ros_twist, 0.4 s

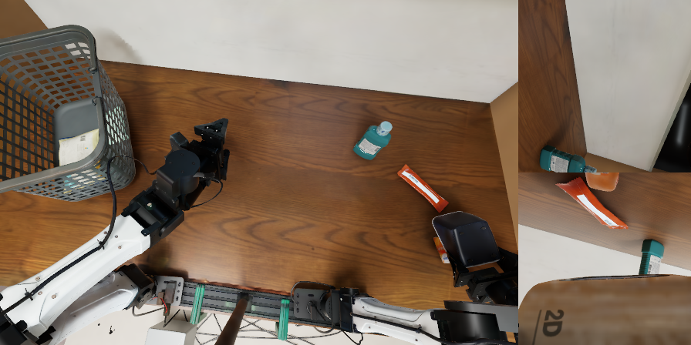R 154 -556 148, 85 12 -52, -28 93 -24, 88. L 352 56 254, 89 -33 -31, 31 -4 95, 96. Camera 66 -46 800, 36 2 -93, 8 -100 1

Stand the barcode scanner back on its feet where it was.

right_twist: {linear: {x: 0.092, y: 0.131, z: 0.008}, angular: {x: -0.87, y: -0.39, z: 0.40}}
right_gripper: {position: 0.069}
left_twist: {linear: {x: 0.006, y: -0.009, z: -0.016}, angular: {x: 0.05, y: 0.17, z: -0.15}}
left_gripper: {position: 0.097}
